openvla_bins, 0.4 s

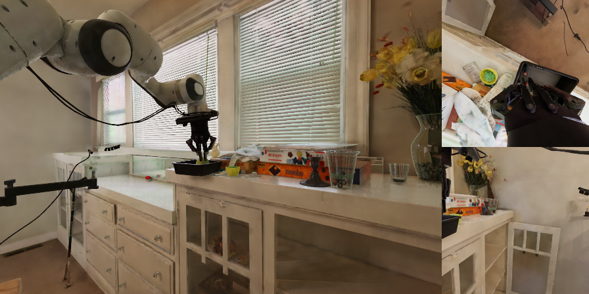R -75 47 911, 12 99 2, -96 11 24, 17. Camera 152, -1 -100 -4

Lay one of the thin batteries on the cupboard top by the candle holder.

129 143 125 125 128 130 50
